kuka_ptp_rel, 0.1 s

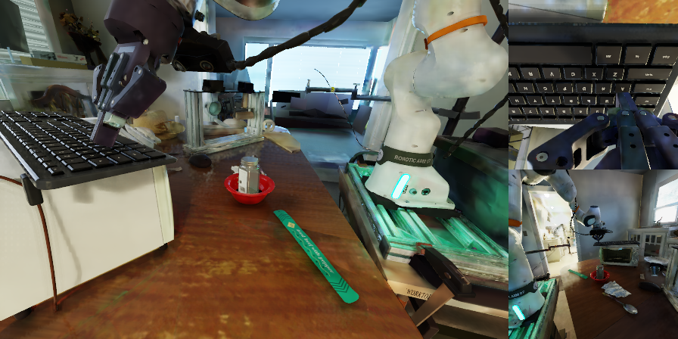R joints 24 15 16 -118 25 157 -50, 522 456 251, 19 46 -87, -92 39 0, 1. Camera 296 646 322, 19 -89 -40, -97 -24 6

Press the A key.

PTP_REL {A1 -0.02, A2 0.20, A3 0.06, A4 -0.10, A5 0.12, A6 0.27, A7 -0.17}
GRIP(0.0)
